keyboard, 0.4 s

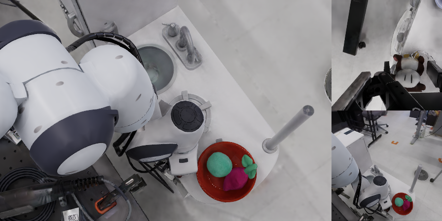R 17 1205 177, -8 99 -10, 61 13 78, 57. Camera 1232, 0 97 25, 100 0 0

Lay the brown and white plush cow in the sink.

-
